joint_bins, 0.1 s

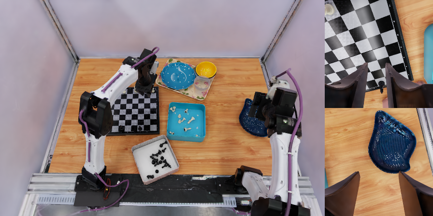R joints -15 52 56 -44 0 0, 254 -369 221, 73 -18 -65, -24 -97 0, 60. L joints -26 118 108 -60 -3 -9, 402 111 126, 32 -10 -94, -30 -96 1, 26. Camera -169 11 958, 51 2 -86, 2 -100 -2

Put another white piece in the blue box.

128 128 128 128 128 128 177 140 130 130 129 129 130 76
